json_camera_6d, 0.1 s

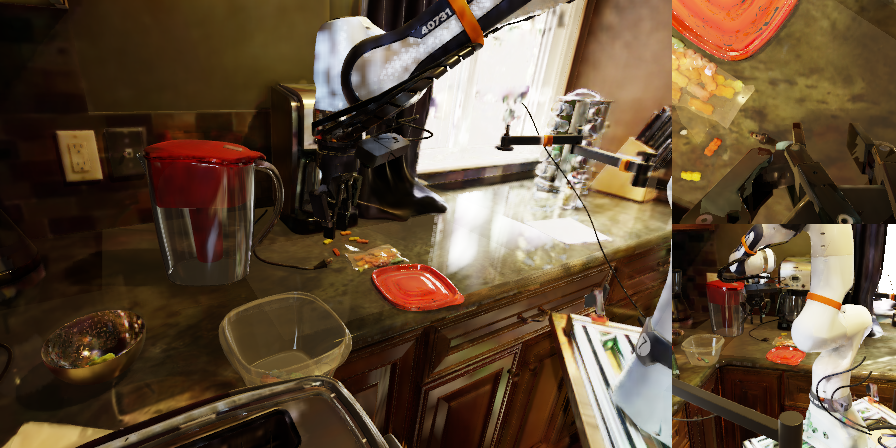R 0 8 712, -3 91 41, -54 33 -78, 40. Camera 409, 4 -92 -38
{"arm": {"position": [0.000, 0.008, 0.712], "rotation": [0.841, 0.240, -0.485, -0.540, 0.328, -0.775], "gripper": 0.040}}

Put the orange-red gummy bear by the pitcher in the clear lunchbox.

{"arm": {"position": [-0.006, 0.003, 0.761], "rotation": [0.817, 0.250, -0.520, -0.575, 0.292, -0.764], "gripper": 0.040}}
